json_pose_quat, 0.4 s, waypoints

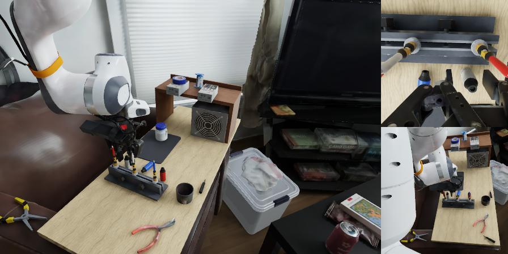R 500 -7 263, -2 -2 -100, 4 100 -2, 45. Camera 45 -392 744, 81 29 -52, 36 -93 4
{"arm": {"position": [0.500, -0.007, 0.263], "rotation": [0.008, -0.018, -1.000, 0.010], "gripper": 0.045}}

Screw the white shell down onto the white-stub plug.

{"arm": {"position": [0.508, -0.003, 0.254], "rotation": [-0.002, -0.019, -1.000, 0.001]}}
